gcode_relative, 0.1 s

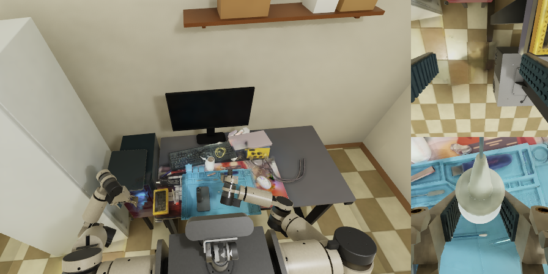R 517 -131 92, 52 -10 -85, -19 -98 0, 35. L 384 438 124, -1 -4 -100, -1 -100 4, 76. Camera -122 31 1206, 66 -3 -75, -8 -100 -3

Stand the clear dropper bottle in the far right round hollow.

T1 G91 G1 X13.2 Y-16.8 Z-3.8 A0.1 B0.6 C1.1 S0.0
